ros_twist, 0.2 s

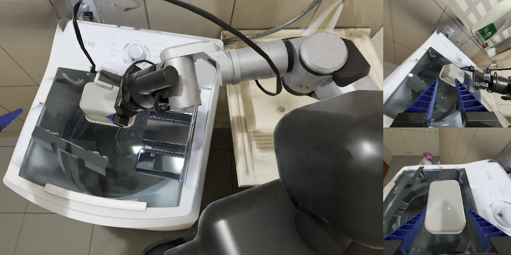R 463 256 382, 44 63 -64, 87 -48 12, 103. L 420 457 496, 73 -51 -45, -15 -76 63, 45. Camera 65 175 988, 37 -15 -92, -34 -94 2

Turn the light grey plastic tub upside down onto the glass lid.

right_twist: {linear: {x: -0.088, y: -0.128, z: 0.157}, angular: {x: 0.01, y: -0.01, z: -0.01}}
right_gripper: {position: 0.103}
left_twist: {linear: {x: 0.000, y: 0.000, z: 0.000}, angular: {x: 0.00, y: 0.00, z: 0.00}}
left_gripper: {position: 0.046}
